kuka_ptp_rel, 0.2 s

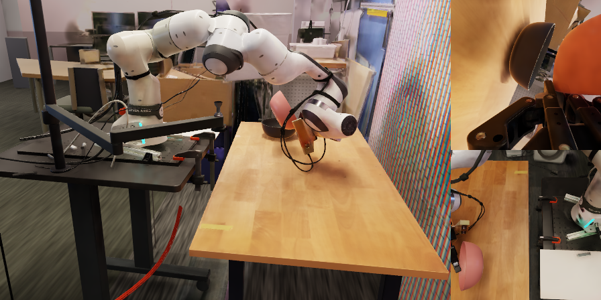R joints -24 74 41 -81 25 105 -59, 544 290 110, -48 83 -27, -40 6 91, 4. Camera 569 -1275 553, -20 92 -34, 98 21 0

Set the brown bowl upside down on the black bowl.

PTP_REL {A1 2.57, A2 -2.71, A3 -1.57, A4 -3.74, A5 3.52, A6 0.94, A7 13.38}
GRIP(0.0)
